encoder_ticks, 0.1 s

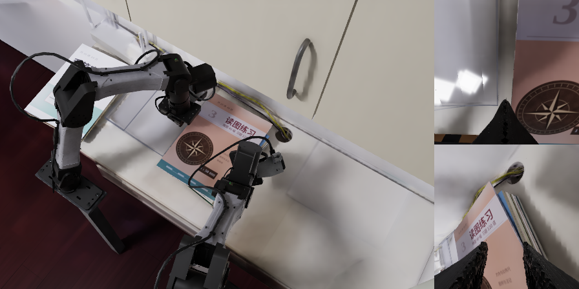R joints 15 70 34 -5 -2 59, 333 -153 109, 72 23 -66, -40 -64 -66, 41. L joints -30 110 91 -71 0 -33, 312 73 96, -2 0 -100, 5 -100 0, 0. Camera -168 -391 1266, 37 26 -89, 58 -82 0
2224,2842,2435,1990,2021,2720,41,1709,3301,3080,1238,2051,1670,0

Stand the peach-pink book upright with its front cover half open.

2231,2881,2444,1986,2023,2720,40,1710,3302,3047,1274,2052,1670,0
